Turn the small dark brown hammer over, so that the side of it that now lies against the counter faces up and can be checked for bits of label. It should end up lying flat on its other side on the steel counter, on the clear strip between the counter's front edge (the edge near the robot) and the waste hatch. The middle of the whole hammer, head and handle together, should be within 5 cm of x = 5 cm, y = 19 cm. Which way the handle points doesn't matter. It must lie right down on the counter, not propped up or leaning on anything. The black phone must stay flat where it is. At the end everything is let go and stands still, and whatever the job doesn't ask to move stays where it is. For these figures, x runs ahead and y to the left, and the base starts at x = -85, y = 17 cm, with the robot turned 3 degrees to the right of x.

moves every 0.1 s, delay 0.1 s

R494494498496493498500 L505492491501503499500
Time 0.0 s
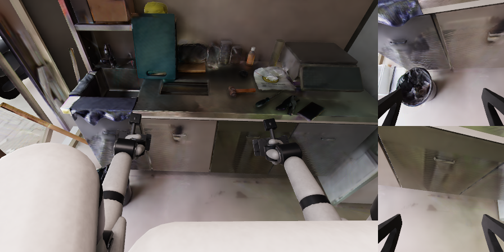C546 R587659382511569572598479504089e578602266 L443654383485566574598521502089e457602265

R487487496493487495500 L509486481501506498500
R485481497492483494500 L512485476501508497500
R487478500493483494500 L511490473500507497500
R491481499493483493500 L510489474500507497500
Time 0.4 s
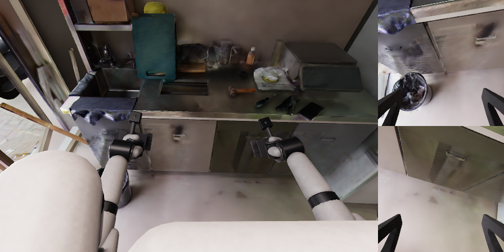C546 R582656379503576565594476523089e585599267 L448647378493563577598517495089e453603258

R490483498493483493500 L509488476501507497500
R490484498492484494500 L507488478501507497500
R491483499492484494500 L509489478500507497500
R492483500493483494500 L508489479500507498500
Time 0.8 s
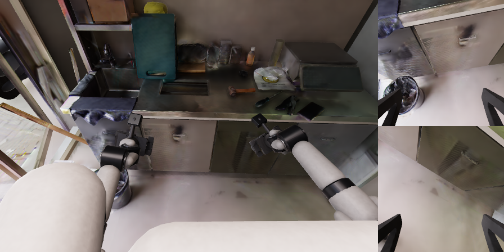C546 R577651377495584554582473550089e595590271 L454640369506561579598511484089e449604247

R492484500493483494500 L508488480501507498500
R493485499492484493500 L508490480501508497500
R494485500492484493500 L508491480501508497500
R497487501492484493500 L507490482501507497500
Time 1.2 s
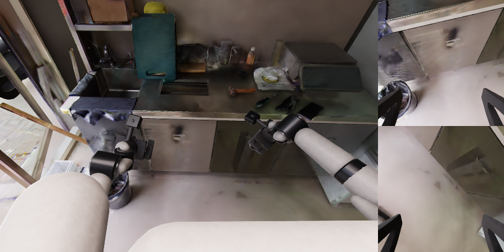C546 R572646376490590542566475571089e601579278 L457634362517560579596507474089e446603239

R498489500492484493500 L509489484501507497500
R496489501493484494500 L508490485502508497500
R497489502493484494500 L507491485502508497500
R498491501492484494500 L507492486501507497500
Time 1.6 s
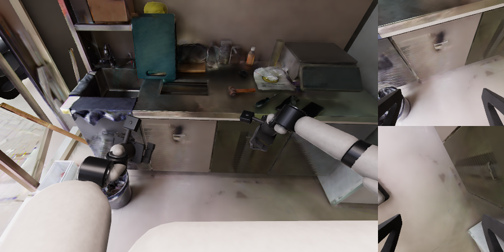C546 R570644374490595528546480586089e603569284 L460630356528556578593503465089e443601234

R497491501492484494500 L508492488501507497500
R498492503496490497500 L504495492501505498500e489492493
R496494503497491497500 L503497493501505499500e488492493
R495497500495489497500 L502496493502505499500
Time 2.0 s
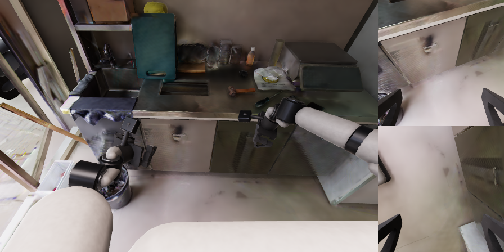C546 R571641374492598519530484594089e602562288 L463627353536554576591500457089e441599230

R494498499494489497500 L502496493502505499500
R495494502495488496500 L504497493501505498500
R495495501494487496500 L504496494501506497500
R495497501495489497500 L503496495501505498500e490492496
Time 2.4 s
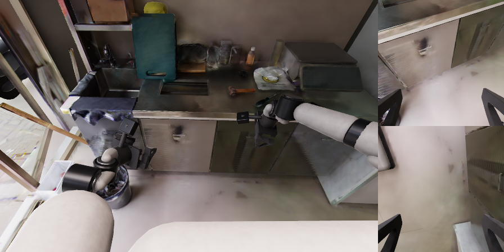C546 R570641373494599510516491598089e601559290 L464625351542552575588499452089e439598228

R496497501494488496500 L502497495501505498500e488491497
R496498500492485495500 L501499495502506498500
R495498501495489497500 L499500497501505499500
R495497502499496499500 L498505498
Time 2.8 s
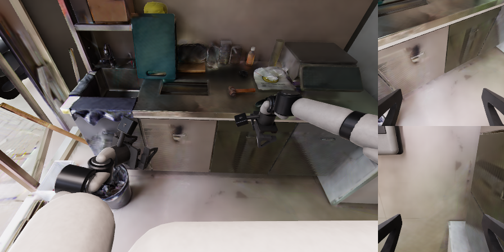C546 R569640373499600500498500600089e598556294 L466623350550548572583497445089e436596227

R497499500 L498503499
R498500499 L498502499
R498500500 L498503499
R498500500 L498502499
R498500500 L498502500
hold
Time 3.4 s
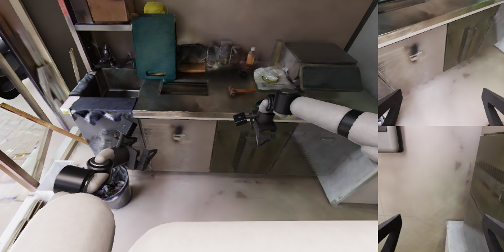C546 R569640373499600500497500600089e597556294 L466624350550548572583497445089e436595227

B505500500
B510499500
B515499500
B518499500
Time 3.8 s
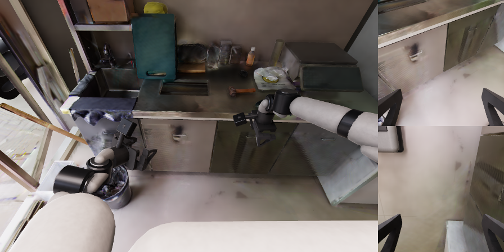C545 R569638376500600500499500600089e595553296 L465621354551548571582497443089e432592232

B519499500
B519499500
B519498500
B520498500
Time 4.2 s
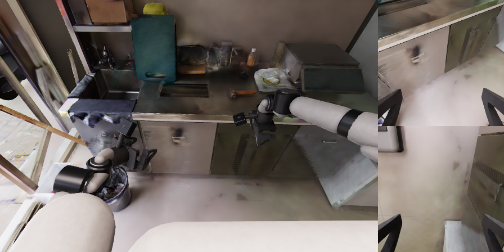C546 R569642374500600500498500600089e597558294 L466626351551548571582497444089e434597229

B520498500
B520498500
B520498500
B519498500
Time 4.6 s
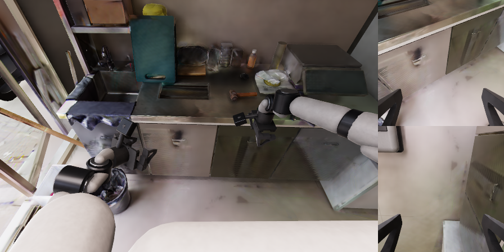C546 R565646372500600500498500600089e592562292 L461629349551548571582497443089e430601227

B519498500
B519498500
B520498500
B520498500
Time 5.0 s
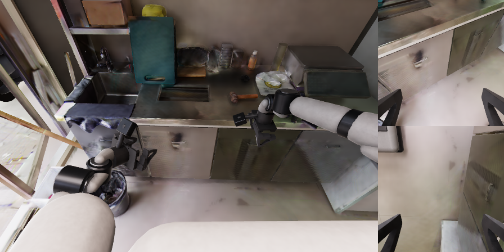C546 R567643374500600500498500600089e595559295 L463626351551548572583497444089e432598229

B520498500
B520498500
B519498500
B519499500
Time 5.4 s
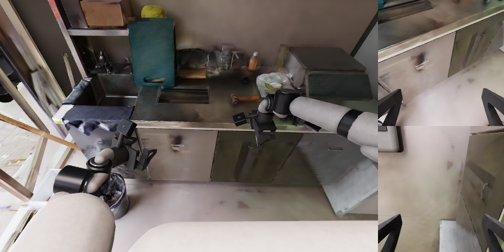C545 R568641376500600500499500600089e595557296 L464624354551548571582497443089e432596231

B519499500
B519498500
B520498500
B520498500
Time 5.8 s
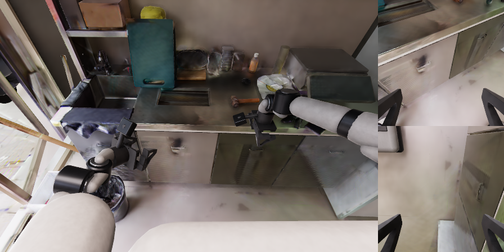C545 R567642373500600500498500600089e594558293 L463626350551548571583497444089e432597227

B520498500
B520498500
B520498500
B519498500
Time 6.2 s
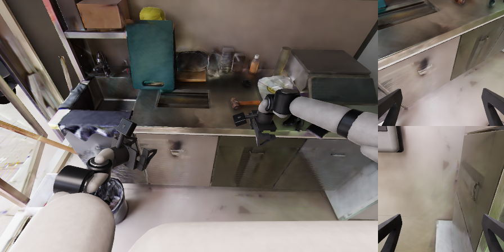C545 R571642379500600500498500600089e599557299 L468625356551548571582497443089e436596234

B519498500
B519498500
B519498500
B520499500
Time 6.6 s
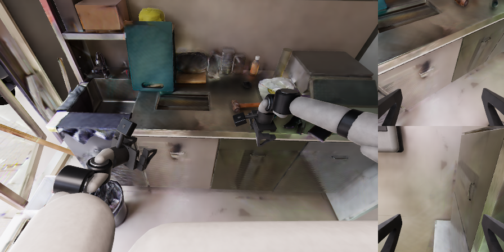C545 R564638373500600500498500600089e592554293 L461622350551548571582497444089e429593228

B520499500
B520499500
B520498500
B520498500
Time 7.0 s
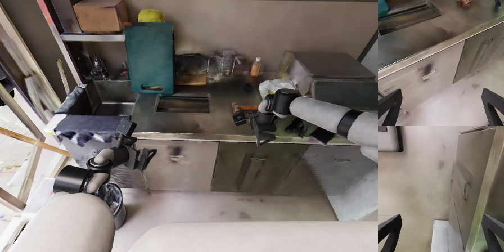C546 R570641371500600500498500600089e598557292 L467624349551548571582497443089e435596227

B519498500
B519498500
B519498500
B519498500
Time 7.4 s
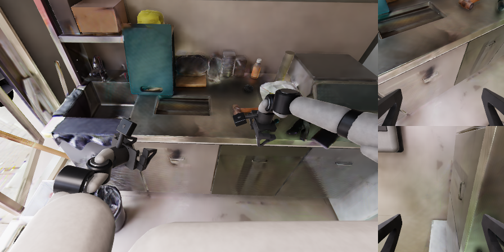C546 R569645374500600500498500600089e596561295 L465628351551548571583497444089e434600229

B520498500
B520498500
B520498500
B520498500
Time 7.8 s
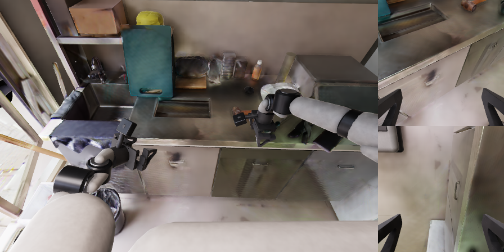C546 R567642374500600500496500600089e596558295 L464625349549548572584497445089e435597226

B519498500
B519498500
B519498500
B520498500
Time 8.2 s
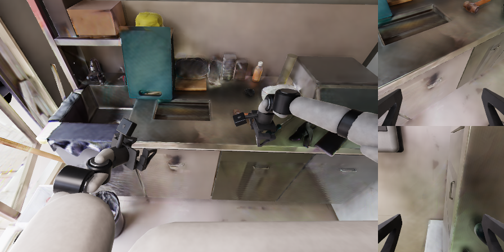C546 R565644373500600500498500600089e593560293 L462628350551548572583497444089e431599227

B520498500
B520498500
B520499500
B519499500
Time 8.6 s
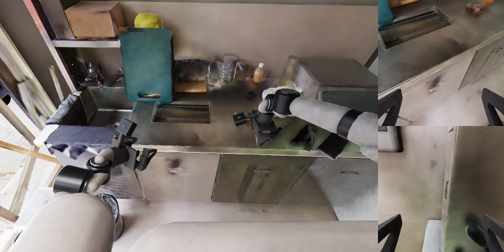C545 R569641375500600500498500600089e596557295 L465625352551548571582497443089e433596230

B519498500
B519498500
B520498500
B520498500
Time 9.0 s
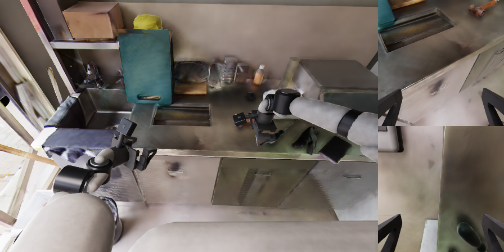C545 R567642374500600500498500600089e595558295 L463626351550548572583497444089e432597229

B520498500
B520498500
B519498500
B519498500
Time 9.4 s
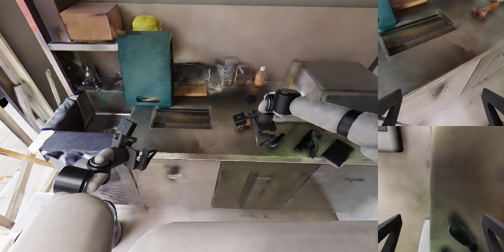C545 R567644372500600500500500600089e593560292 L463627351552548570581497442089e429599230

B519498500
B519498500
B520498500
B520499500
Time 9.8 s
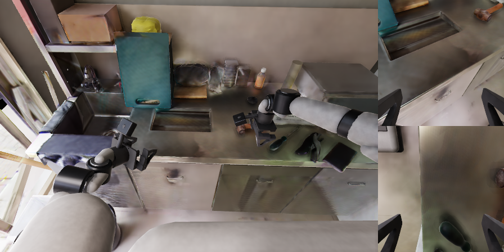C545 R567642373500600500499500600089e594557293 L463625350551548571582497443089e431596228

B520499500
B520499500
B520498500
B519498500
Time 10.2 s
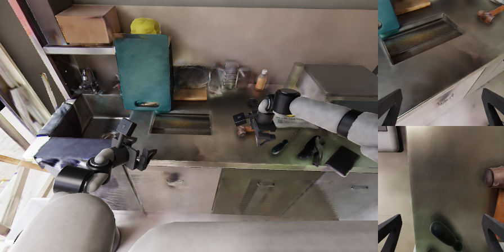C545 R567640376500600500498500600089e594555296 L463623353551548571582497443089e432594231

B519498500
B519498500
B519498500
B520498500
